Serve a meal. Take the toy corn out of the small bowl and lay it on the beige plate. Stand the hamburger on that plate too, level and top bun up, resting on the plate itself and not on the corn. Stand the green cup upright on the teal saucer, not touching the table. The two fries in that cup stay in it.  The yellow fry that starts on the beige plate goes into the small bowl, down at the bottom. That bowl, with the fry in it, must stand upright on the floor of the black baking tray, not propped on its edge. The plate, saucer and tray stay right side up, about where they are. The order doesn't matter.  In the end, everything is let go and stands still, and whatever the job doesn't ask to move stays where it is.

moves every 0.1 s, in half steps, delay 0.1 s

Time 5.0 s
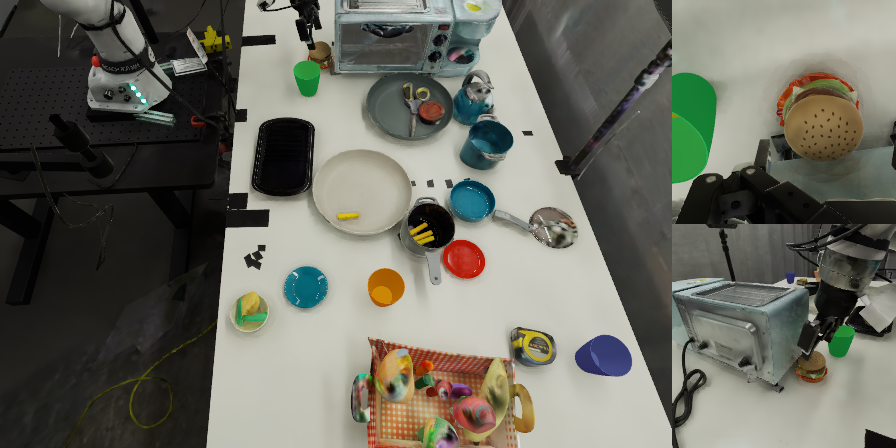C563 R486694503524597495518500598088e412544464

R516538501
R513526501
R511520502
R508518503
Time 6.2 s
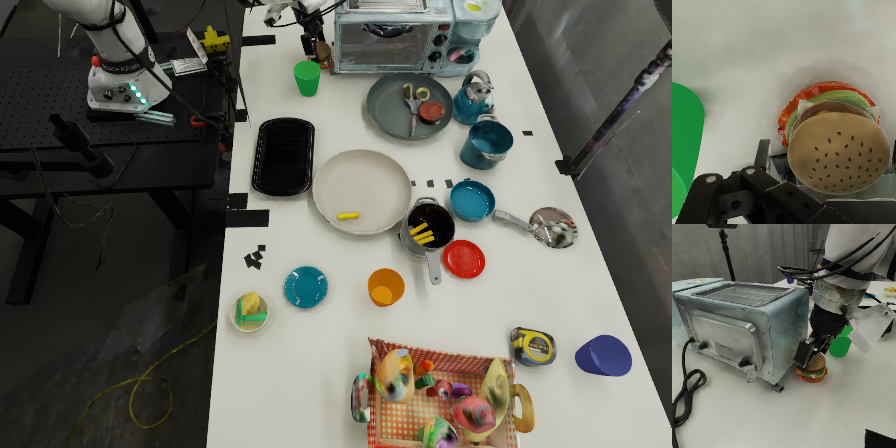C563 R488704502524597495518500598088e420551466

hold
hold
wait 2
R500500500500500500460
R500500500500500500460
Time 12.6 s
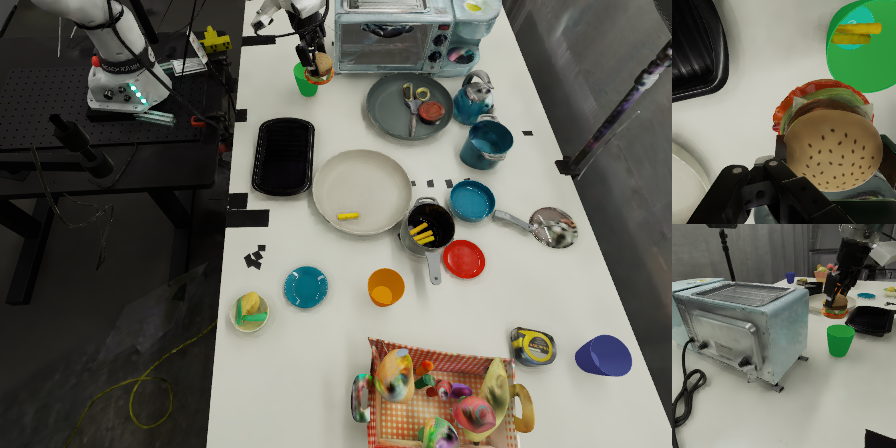C563 R490678457524597492526501597066e395536455

R523518413503506499490
R530516415503506499490
R534518415503506499490
R536518416503506499490
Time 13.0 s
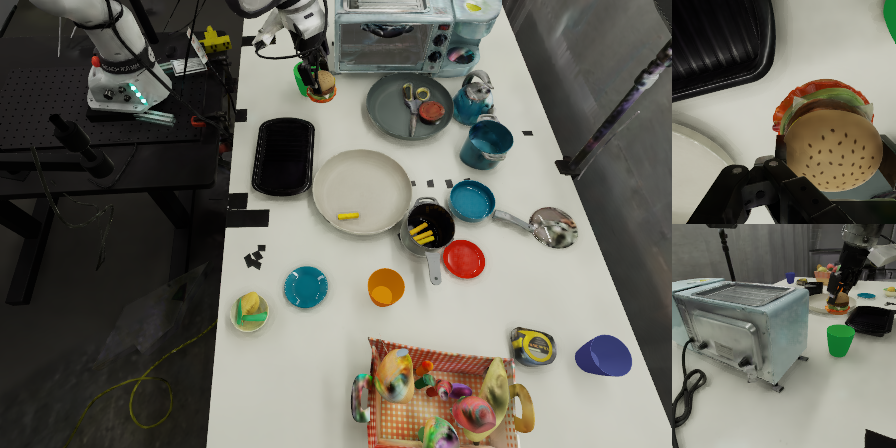C563 R492681443523597491529502596066e398537450

R538518416504506500490
R540520417506506499490
R545520417504506498490
R546520418
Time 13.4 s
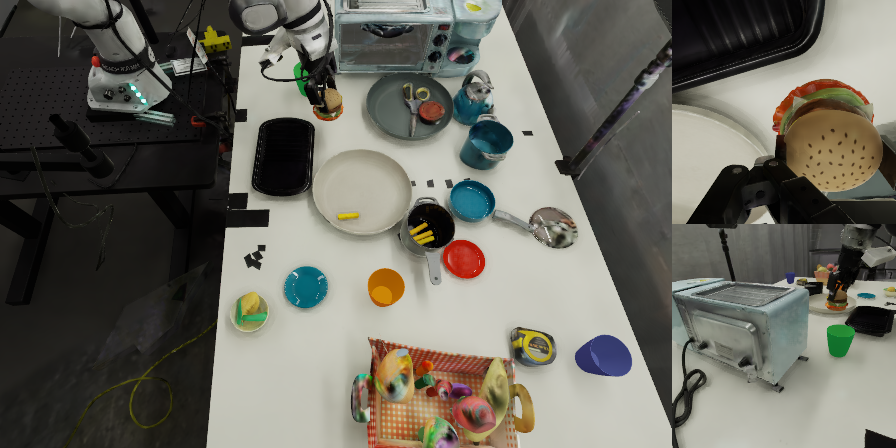C563 R497683429523597491532501595066e403540445

R550518420503504499490
R550518420503504499490
R552518420504506500490
R552520420503506502490
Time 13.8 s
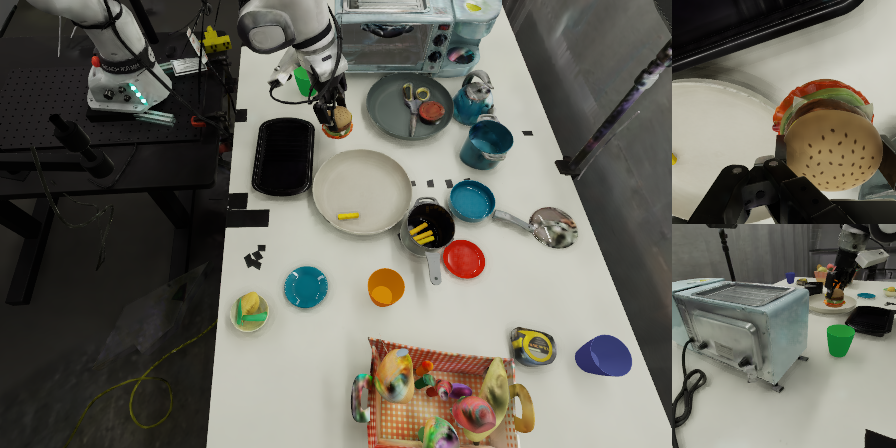C563 R503685416524597490534501594066e408544439

R551520421503506502490
R553520422503506502490
R555518423503506502490
R555518423503506502490
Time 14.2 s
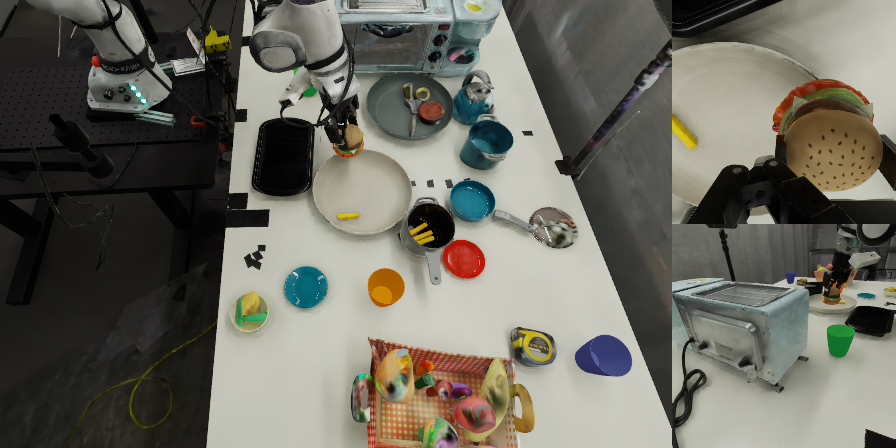C563 R510687404524596489536501593066e413549433

R556518422505506503490
R556518422505506503490
R558518423505506503490
R558518426504506500490
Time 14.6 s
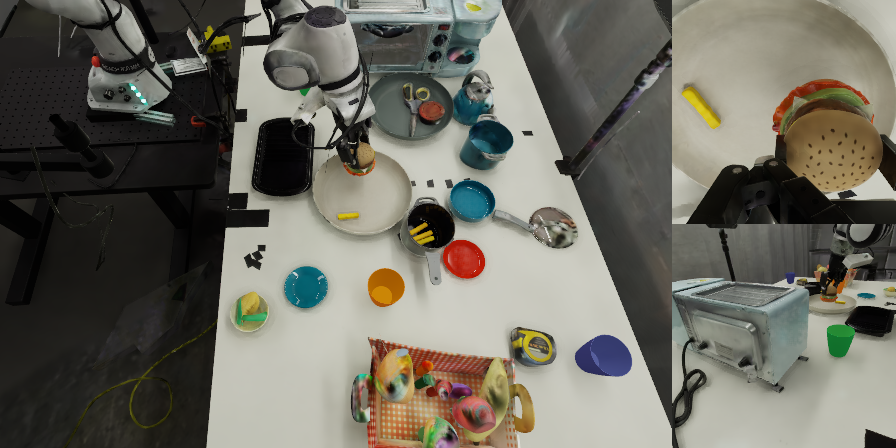C563 R517689391523597489539502592066e417555428

R546514449504504500490
R538522458506502501490
R533526466505502503490
R531526470506502501490
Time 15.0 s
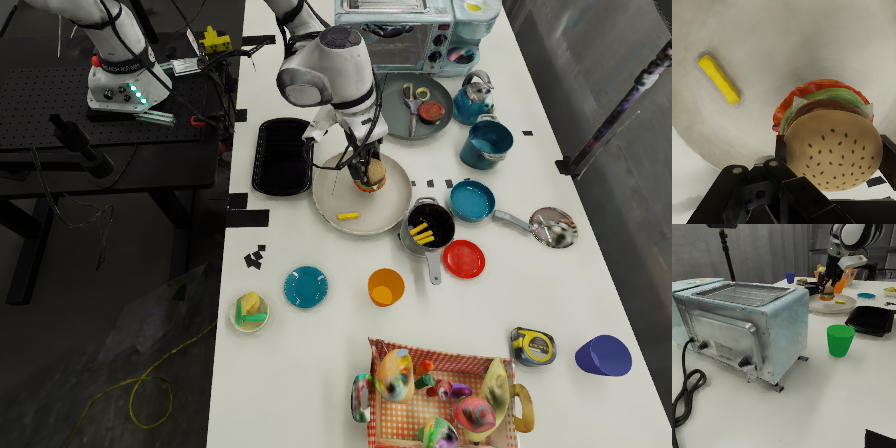C563 R523692382523597488540502591066e421561423

R526522476506502501490
R518524486
R512524496
R509522501
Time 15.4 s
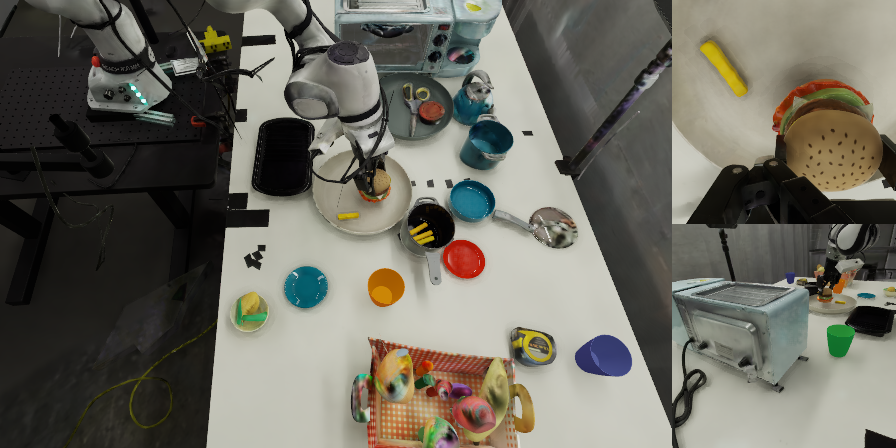C563 R526696378523597488541501591066e423566420

R505520503
R506516501
R506516501
R506516501
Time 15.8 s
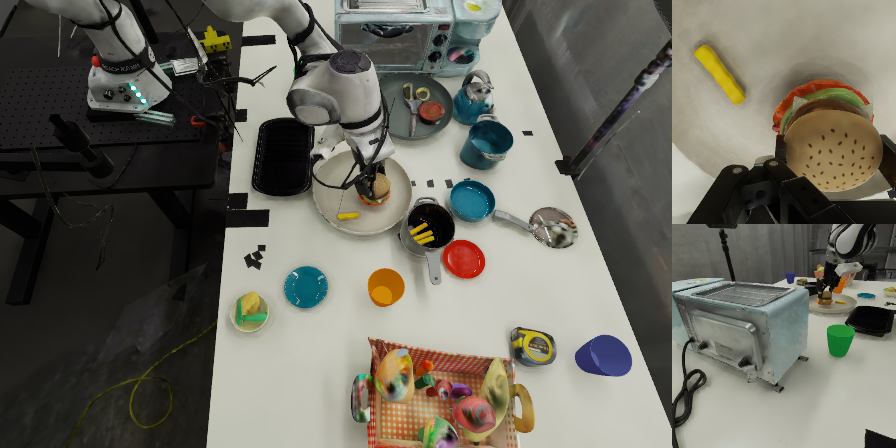C563 R526699378522597489541501591066e425569419

R508510503
R508504503
R508500503
R508496503
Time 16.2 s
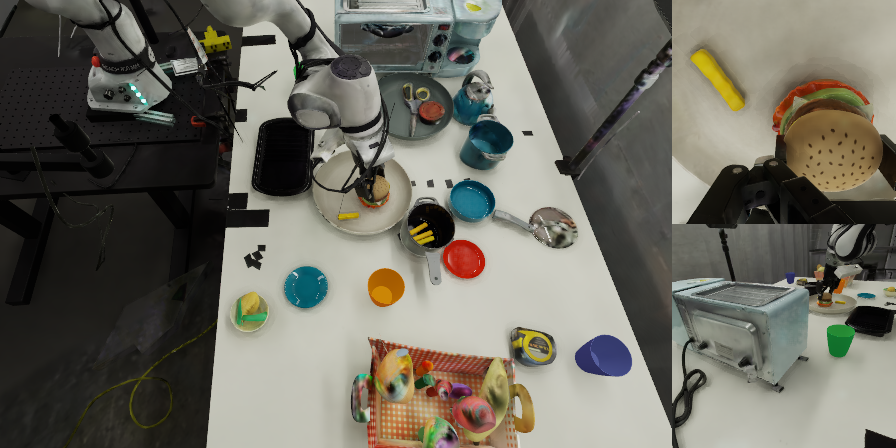C563 R526702377522597489541501591066e425570419

R507496504
R507496504
R504498505
R503500507
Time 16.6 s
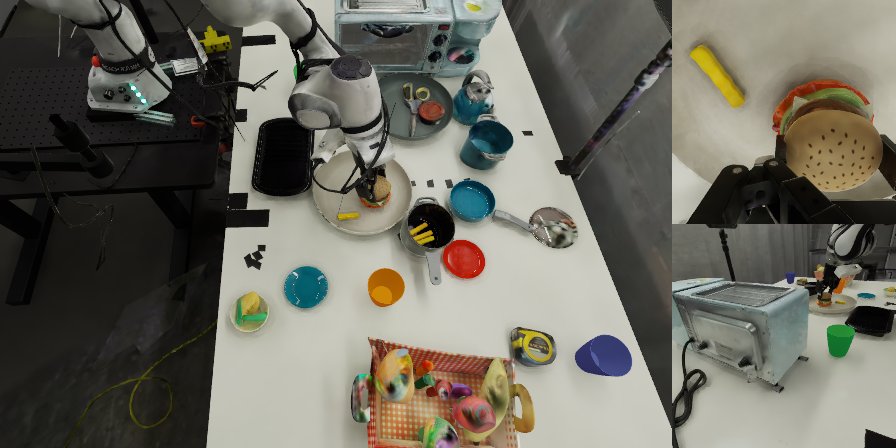C563 R526701377522597490541500591066e425570419

R501500506
hold
hold
hold
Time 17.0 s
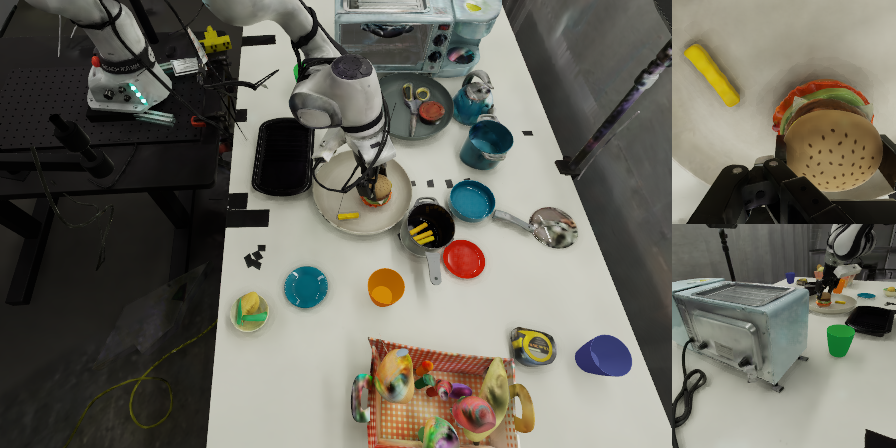C563 R527701378523597490541499591066e426570419

hold
R499504497
R501508498
R502510497
R502512497
R502510497498502499522
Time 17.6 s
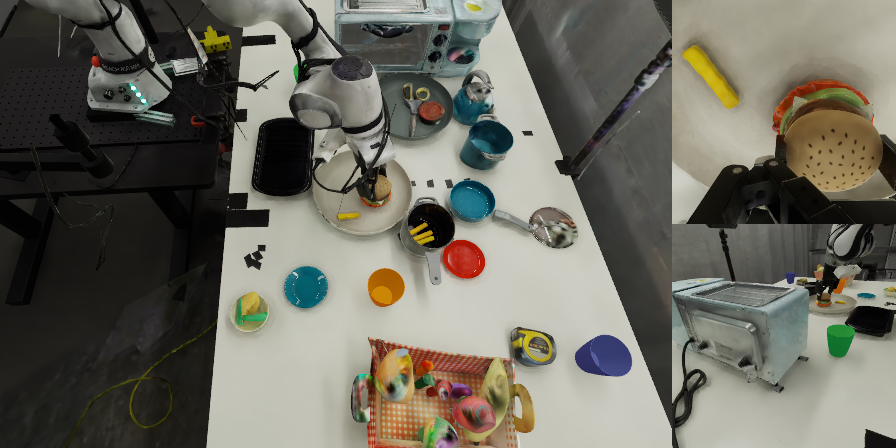C563 R527702378522597491541499591066e426571419

R502510497498502499522
R501486498499502502522
R502458497498502499515
R497430501498502499505
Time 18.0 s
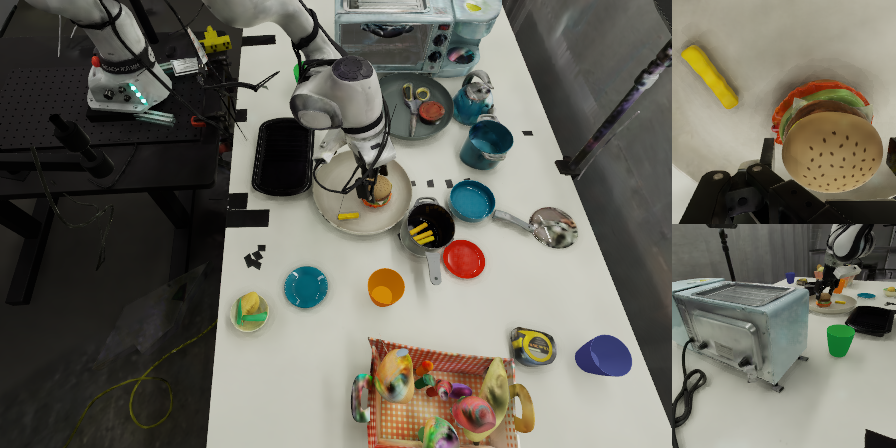C563 R527702378523597490541499591085e426570419

R487408506
R466404524500500504500
R446408542500500507500
R424428558501498510495
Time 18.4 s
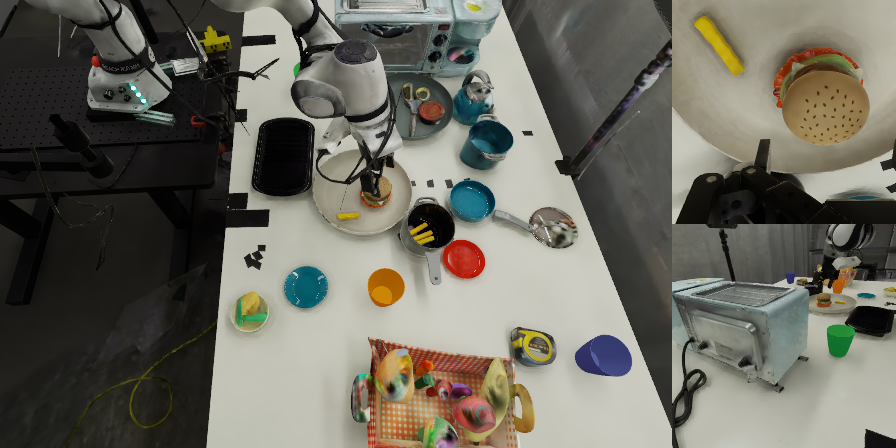C563 R529691377524596489542500591087e423566421

R409448570501498510495
R399468576500500512493
R394482580500500512500
R394486580500502512495
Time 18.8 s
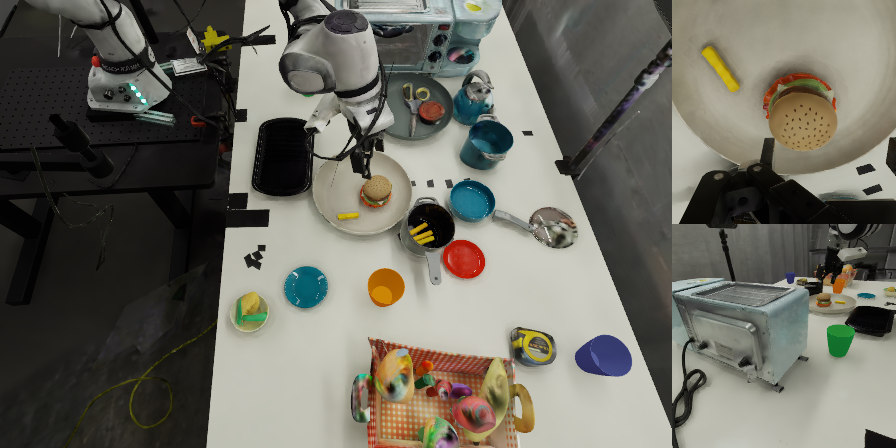C563 R522685385521597490539501592080e418557426

R396488576499504509500
R399486576497504508495
R401486572497504505500
R405486573495504504495
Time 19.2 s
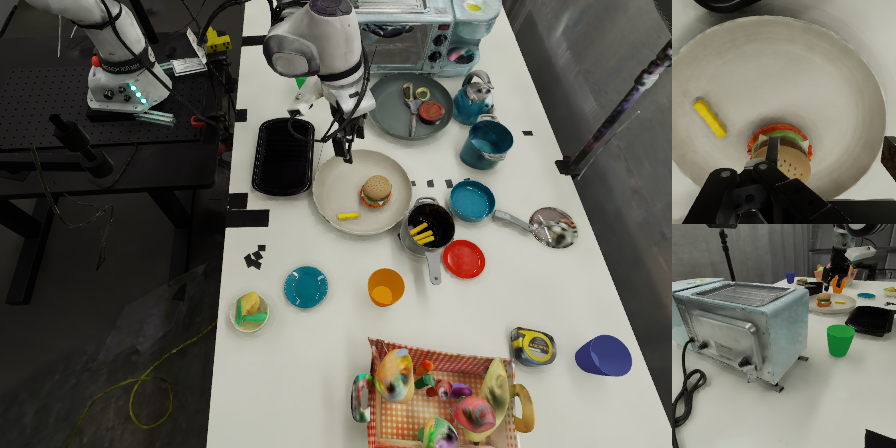C563 R511685396516598491538502593075e413550431

R409486575493504503500
R414486578492504505495
R419486581493504503500
R427486584493502503495
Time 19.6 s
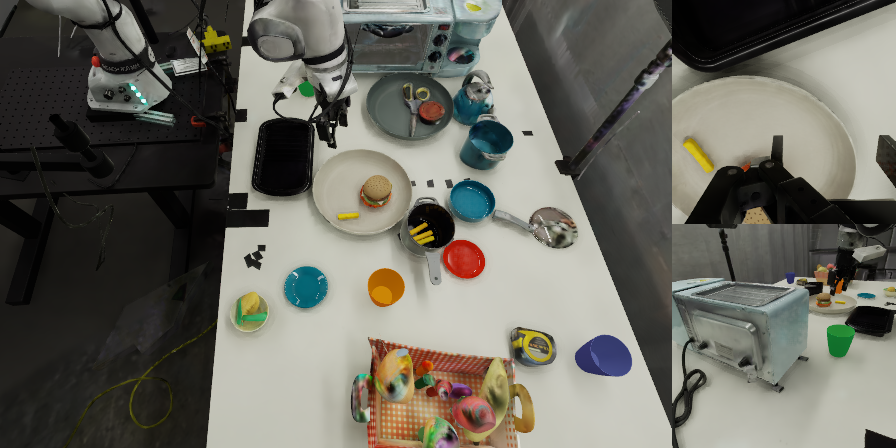C563 R501685407512599491537504593069e409545437

R431486584493502503500
R435486585493502503500
R440488585494504501500
R443488587493504503494
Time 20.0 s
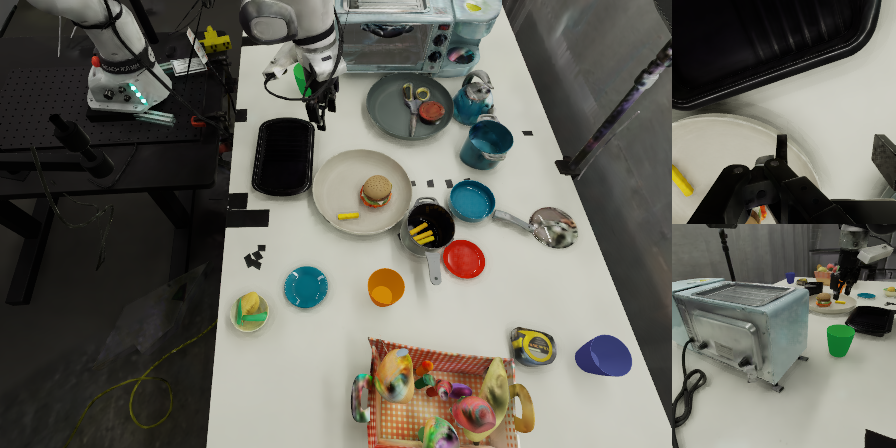C563 R494685420509599490536506593065e405542443

R448488588495504504494
R451488590494502506492
R454488589493502507500
R454488589493502507494
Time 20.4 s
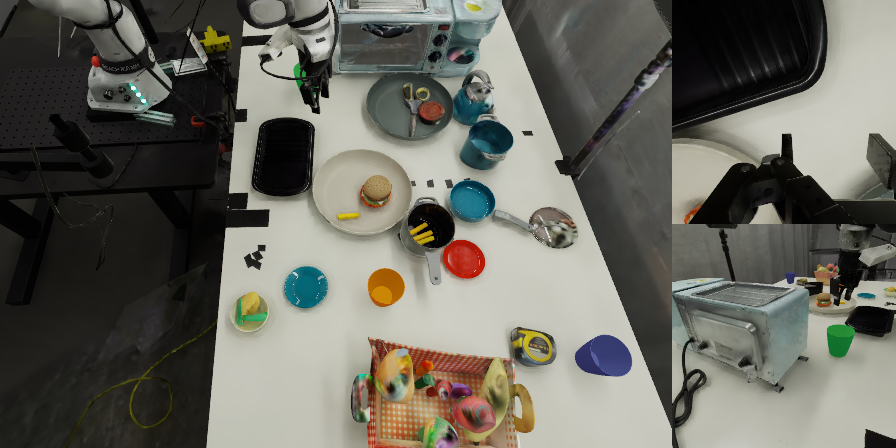C563 R490685433508599490535507593057e403540448

R457488588493502507500
R460490586493502507494
R463490585492502509500
R466490585492502509493
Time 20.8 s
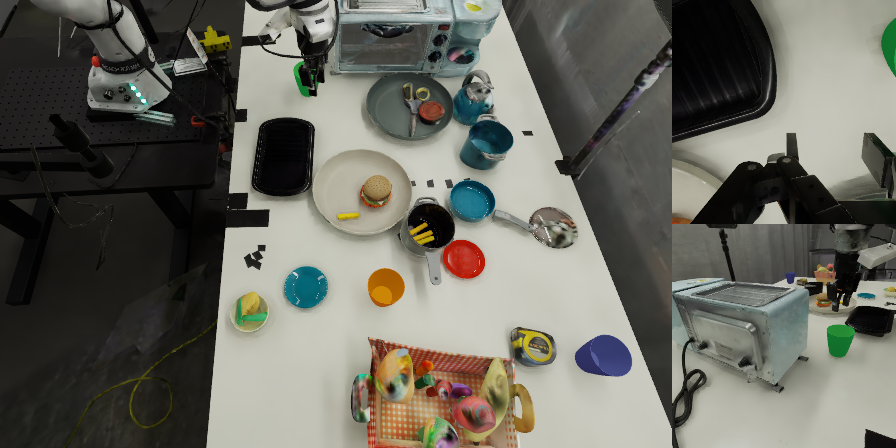C563 R487685448504599490533508594050e402539452

R469490584493504507500
R477490582493504507494
R481490583493504507500
R487490555492504505500
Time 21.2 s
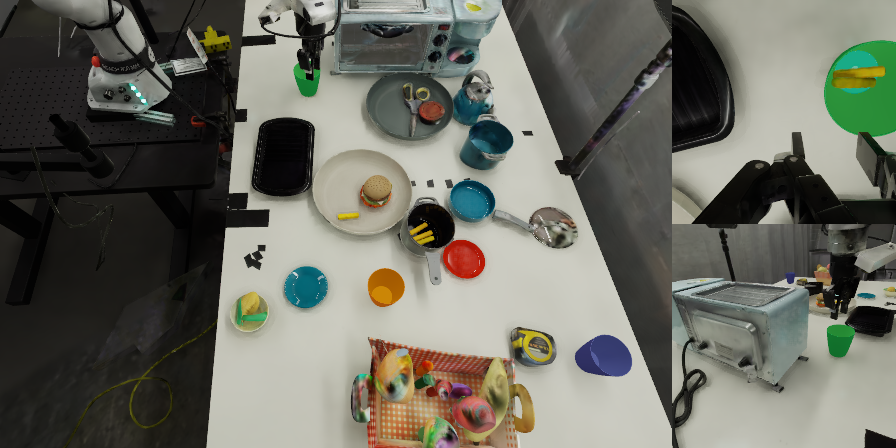C563 R484685462500599489532510594043e402539455

R489492552492504505500
R490496546494506506500
R493498545494506506500
R495500535495506504500
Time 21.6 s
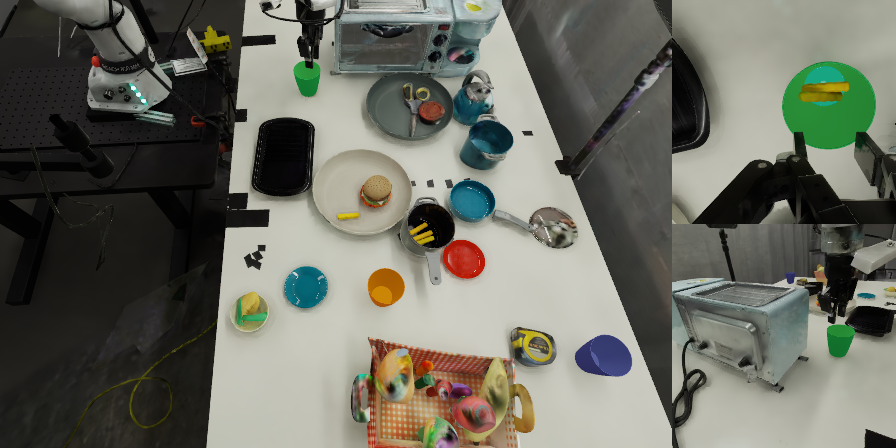C563 R484684471498599488531512594041e402539458

R494502532496506502494
R495502527496506502494
R494502525495506504500
R492502524495506504500
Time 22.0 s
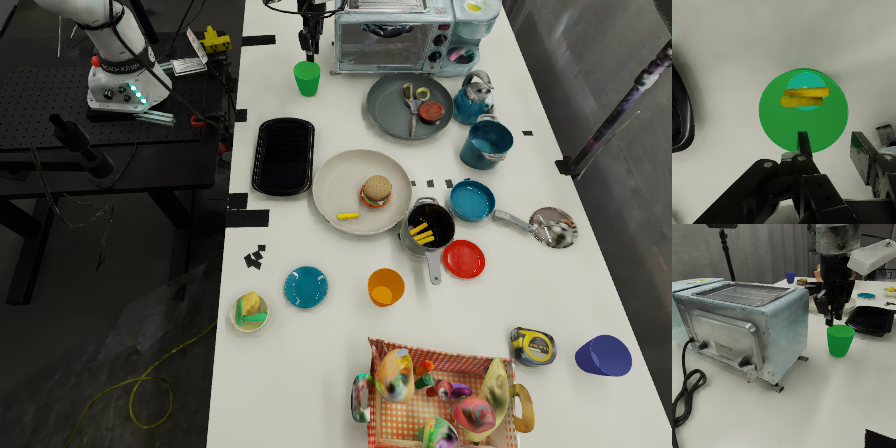C563 R484684476498599487530513594035e403539459

R493502522495506504500
R495502520496506502500
R495502520496506502500
R494500517496506502500
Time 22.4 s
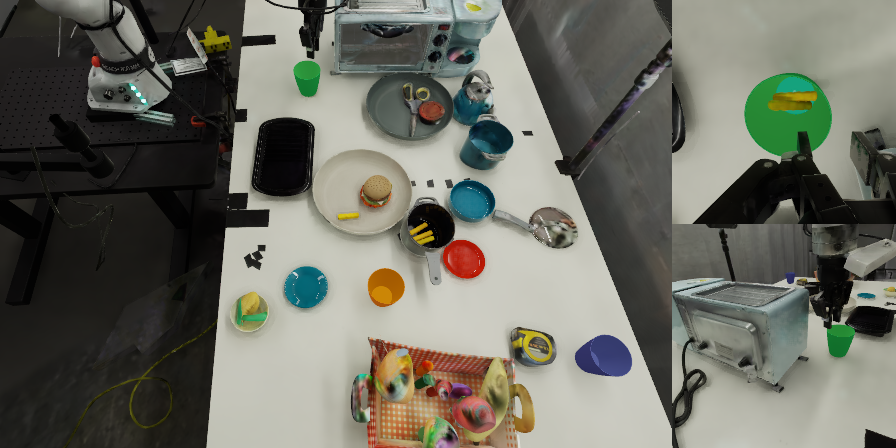C563 R484684480497599487530513595035e403540460

R493500512496506502500
R494500506496506502500
R492500502496508502500
R493502500496508502500
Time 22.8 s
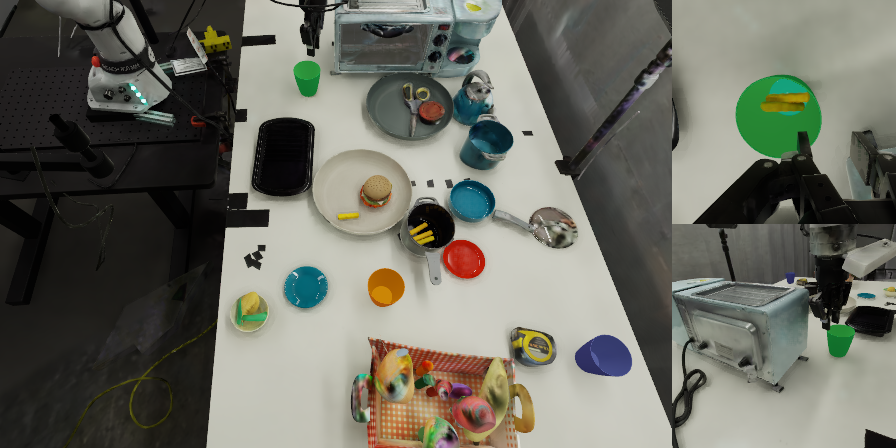C563 R484684481496599487529514595035e404540460

R493502500496508502500
R493500500496506502500
R494500501
hold
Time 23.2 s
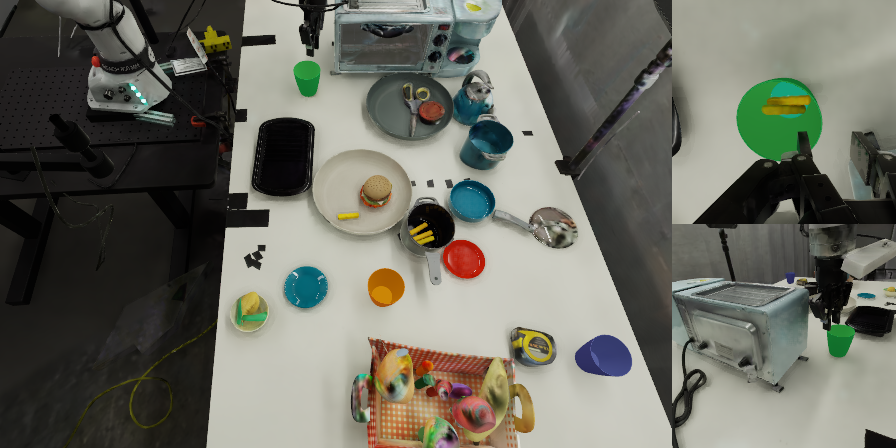C563 R483684482495599486531515594035e404540460

hold
hold
R500500496
R500500496
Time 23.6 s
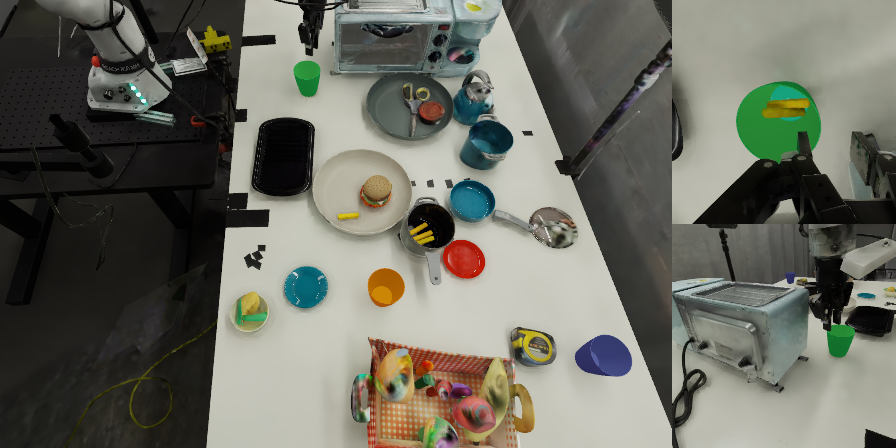C563 R483684482495599486532515593035e404540460

hold
hold
R501518494
R503536492
R503536495
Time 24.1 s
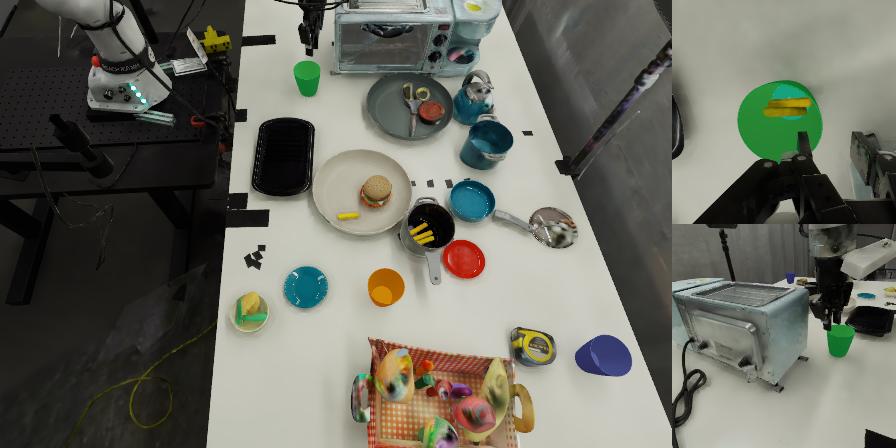C563 R483685481495599485532516593035e405540460

R506542494
R511542497
R511540497
R510536499
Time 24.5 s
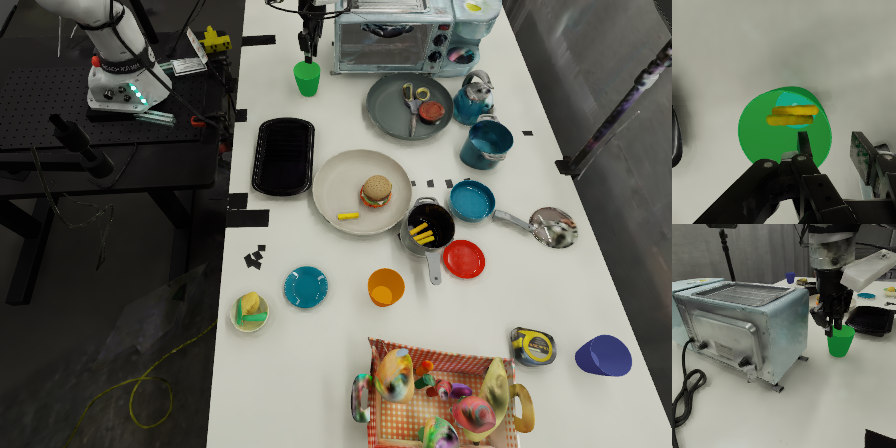C563 R482690480493598484532518593035e408542460

R510528504
R510522504
R507520504503500495500
R506520501503500495500
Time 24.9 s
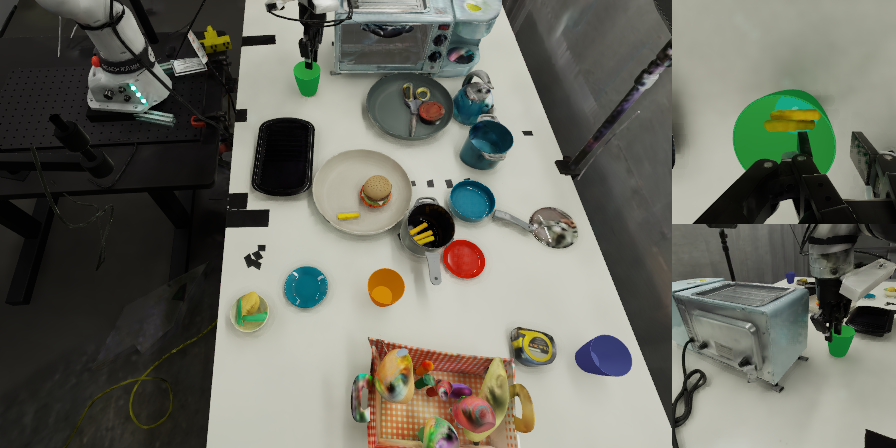C563 R482694479493598484532518593035e411544459

R504522500
R504520500
R505514503
R507508504
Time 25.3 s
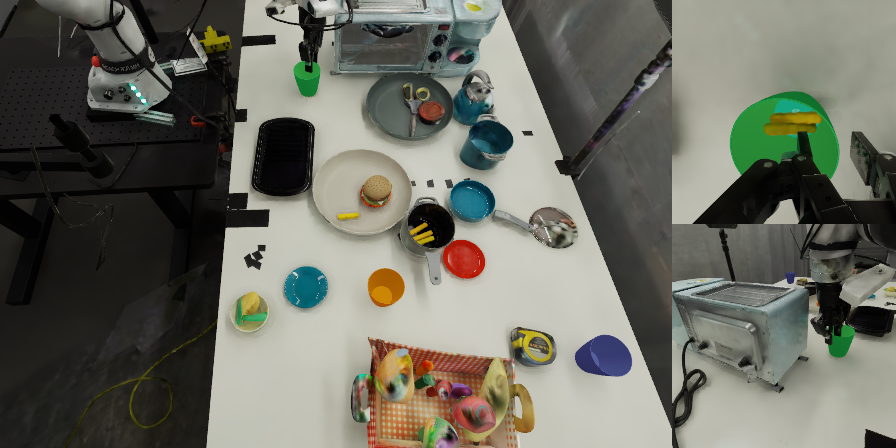C563 R482696479493598484532518593035e413545459

R507504504
R507502504503500495500
R507502504503500495500
R505502503
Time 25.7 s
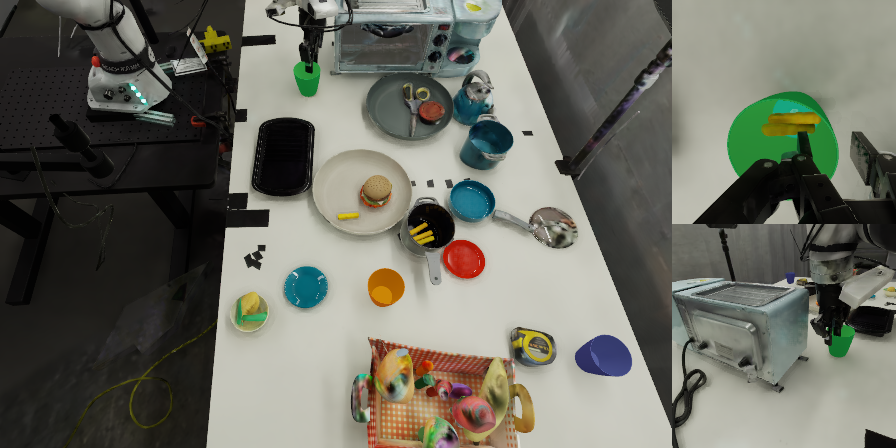C563 R482697479494599484532517593035e413545459

hold
R497502501
R496502500
R494502499
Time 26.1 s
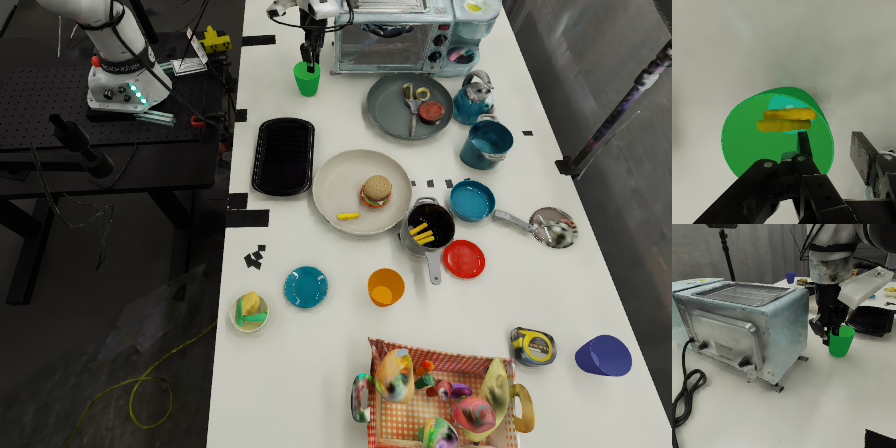C563 R483697480495599485532516593035e414545459

R496500500
hold
hold
hold
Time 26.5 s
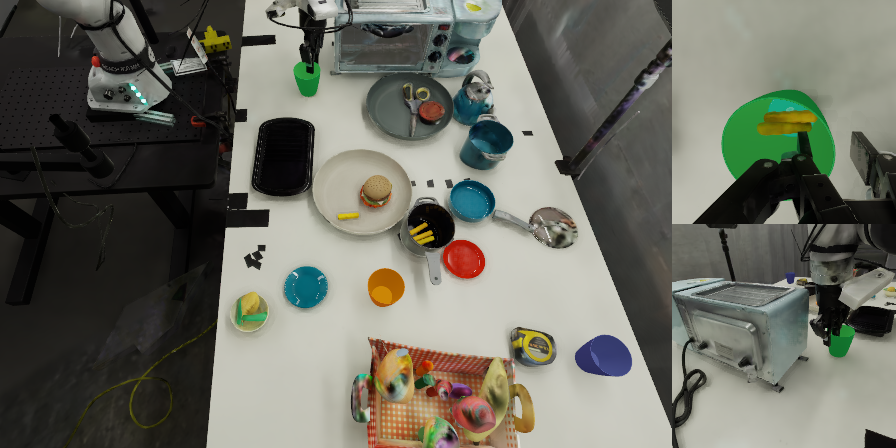C563 R483697480495599485532515593035e414546459

hold
R498498499500500500464
R498498499500500500464
R498498499500500500467
R500498500500500500478
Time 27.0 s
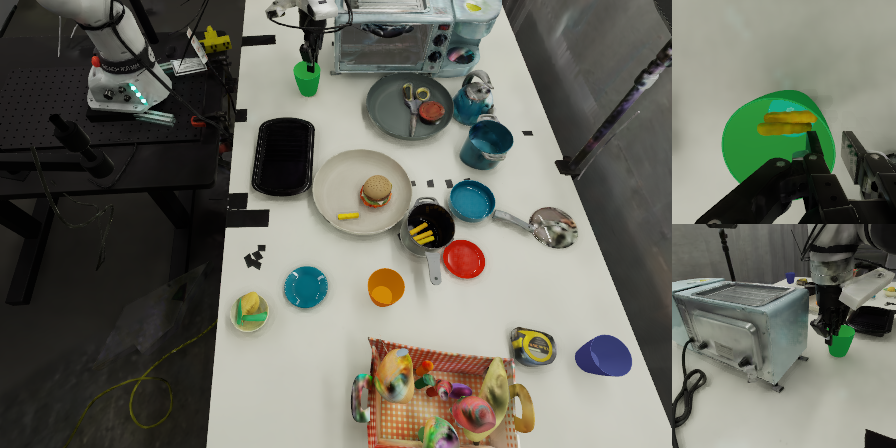C563 R483697480495599485532515593017e414546459

R500498500500500500488
hold
R500472500
R500446500
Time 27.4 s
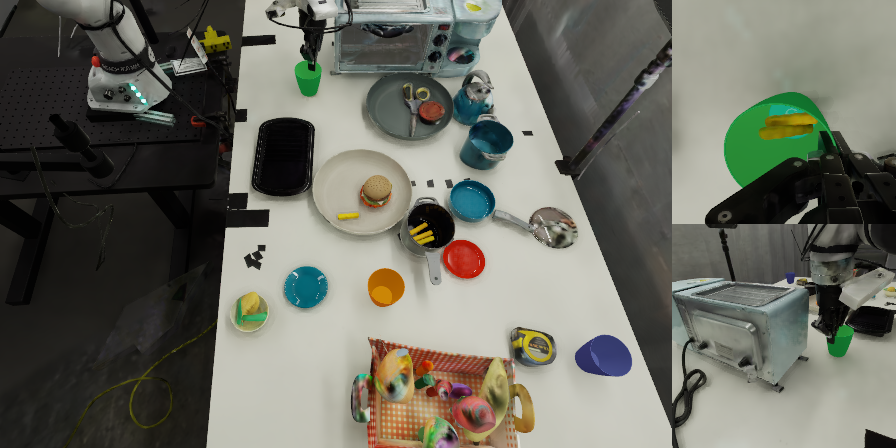C563 R483697480495599485532515593004e413545459

R498420499
R492400497
R486420496
R485446493500496504497
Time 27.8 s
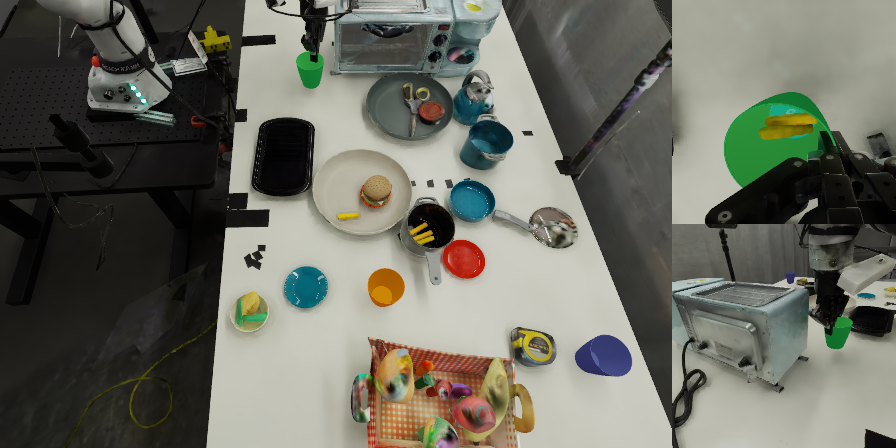C563 R485688480497599485534515593004e408542460

R481474493500496507497
R483492494502496508497
R484498495502496508497
R489496495502496508497
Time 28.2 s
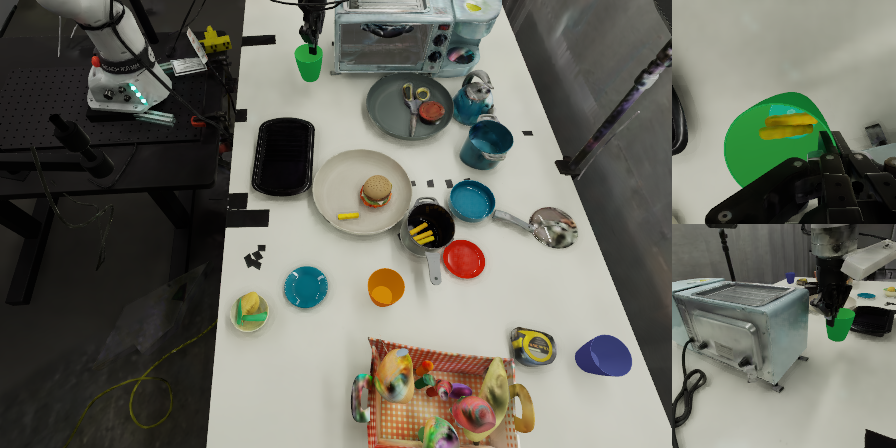C563 R484684480498599484534515593004e403540461

R492496497503498507497
R497494498
R500494500
R502496501
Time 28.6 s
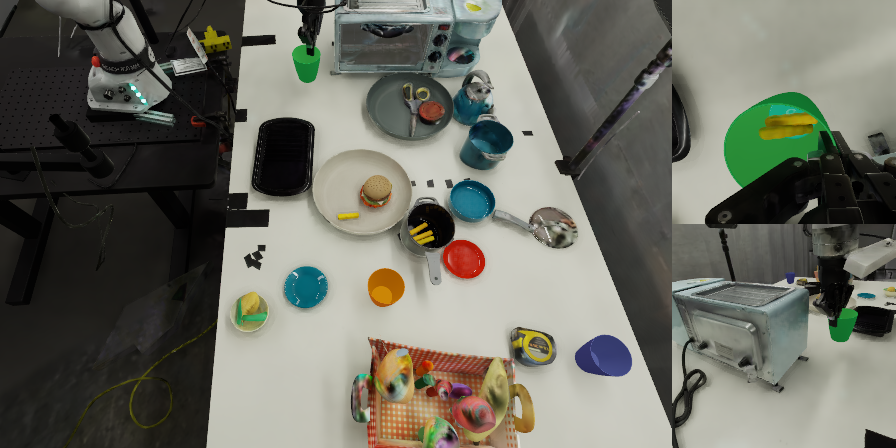C563 R482684479495599486532515593004e403539460

R503498502
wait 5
R503500476
R504500453500506500497
R504502425500508500497
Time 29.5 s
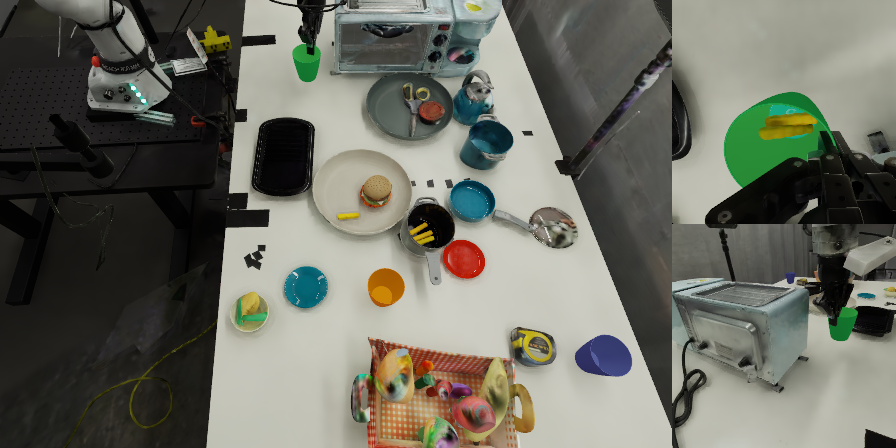C563 R483683479495599486533515593004e403539460

R504500406500510500497
R503500401500510500497
R500500401498510499497
R498500405499508497497
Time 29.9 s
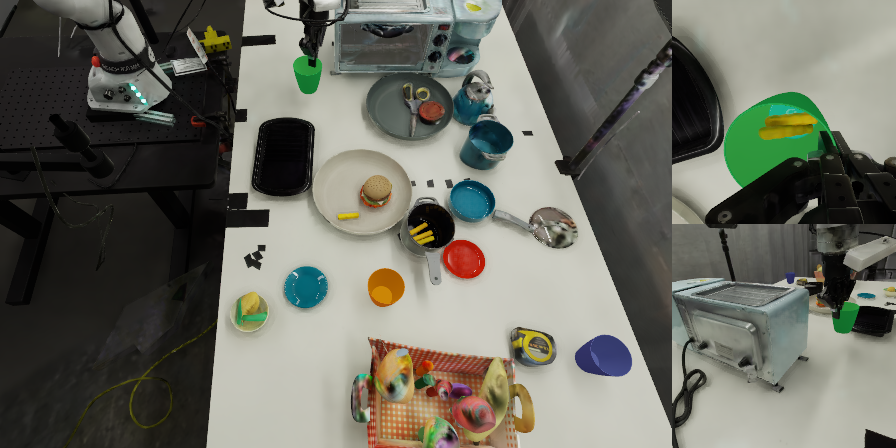C563 R484683466493599486538516591004e403539457

R497500406499508497497
R497500406501508498497
R497502406502508497497
R500502406502508497497
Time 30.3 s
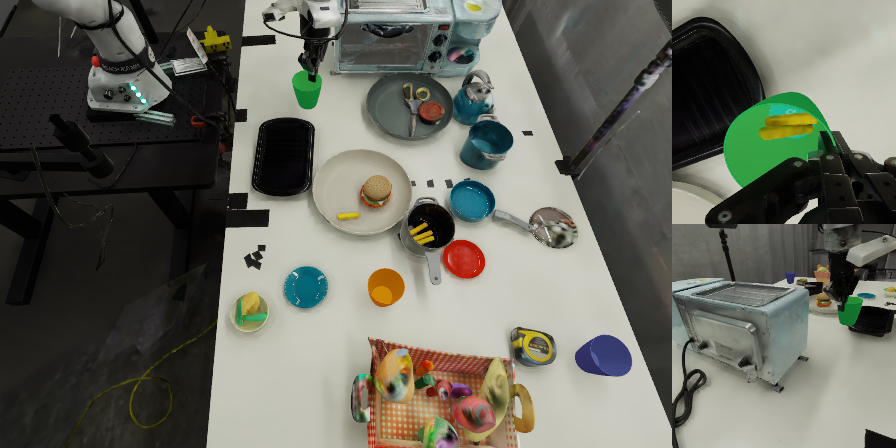C563 R484683451491599486542517589004e403539453

R503502408500508496497
R508502408500508496497
R510502408501508494497
R513504407501508494497
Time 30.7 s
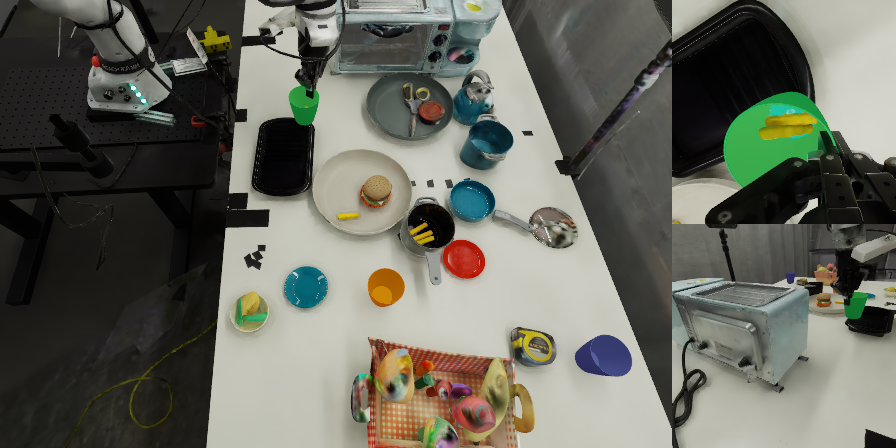C563 R484683436490599486547517587004e402539450

R513506407501510494497
R516510406500510496497
R518514407500510496497
R519516408502508497497
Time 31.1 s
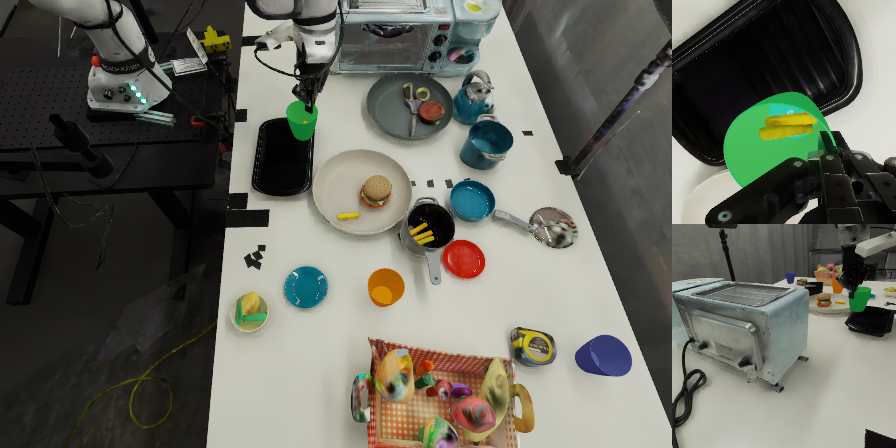C563 R484681422490599486552517584004e402539447

R519518406502508497497
R520518404501508498497
R518518403501508498497
R518518403501510498497
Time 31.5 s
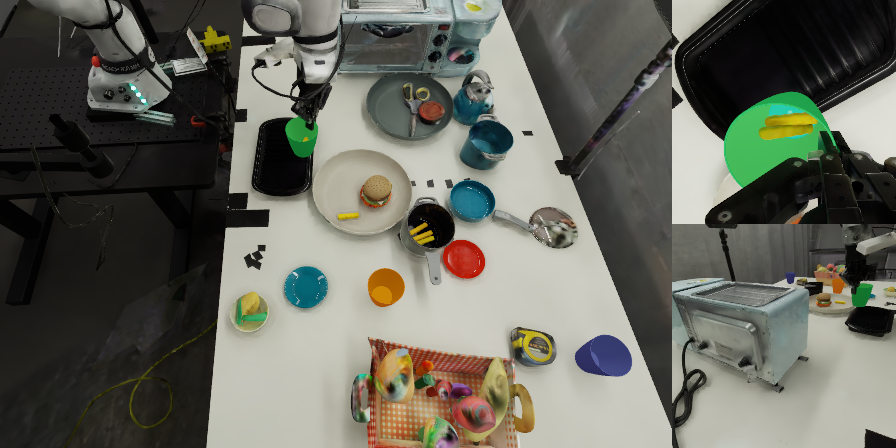C563 R485681408491599487557516581004e404541443

R516518402501510498497
R515518401500510500497
R513518400500508500497
R513518400501508503497
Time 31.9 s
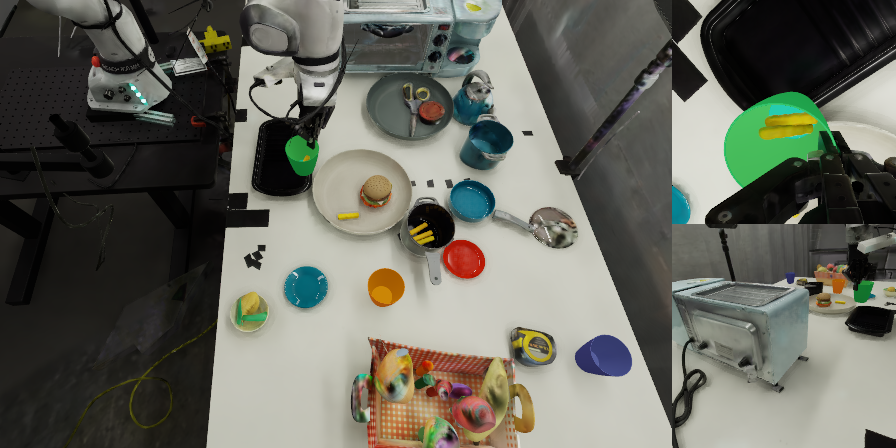C563 R486681394491599488561515578004e406543438

R513518400501508503497
R513518400501510503497
R513518400502510501497
R514518398500510500497
